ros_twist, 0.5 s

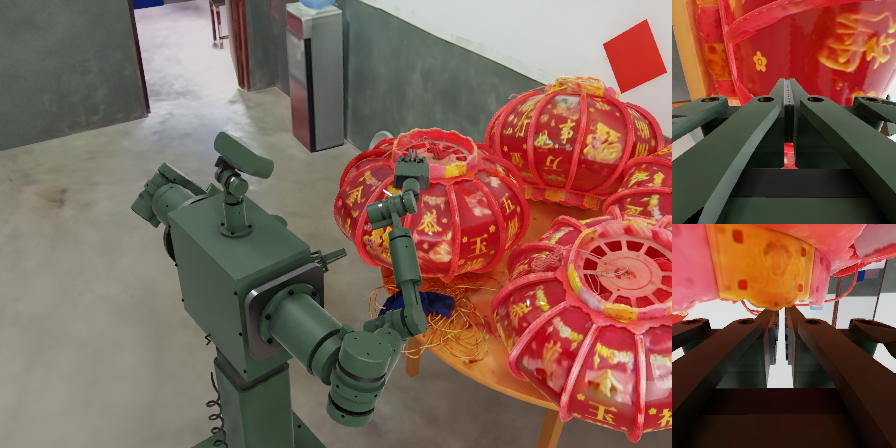R 732 160 430, 71 70 -13, -70 71 0, 5. L 539 251 101, 87 -38 30, -29 10 95, 0. Base. Head 0 34. Camera -453 -985 1298, 51 65 -56, 79 -62 0

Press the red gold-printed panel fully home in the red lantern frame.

right_twist: {linear: {x: 0.000, y: 0.000, z: 0.000}, angular: {x: 0.00, y: 0.00, z: 0.00}}
right_gripper: {position: 0.006}
left_twist: {linear: {x: -0.030, y: 0.012, z: 0.047}, angular: {x: 0.02, y: -0.06, z: -0.11}}
left_gripper: {position: 0.000}
cmd_vel: {linear: {x: 0.000, y: 0.000}, angular: {z: 0.000}}
head: {pan: 0.00, tilt: 0.00}
